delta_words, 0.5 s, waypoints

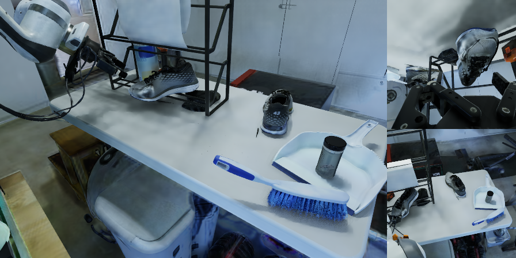R -253 306 872, 73 63 24, -28 -5 96, 88. Camera 476, -1 54 84, 100 3 0

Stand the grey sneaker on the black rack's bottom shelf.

R left 1 up 1 near 3 tipaway 0
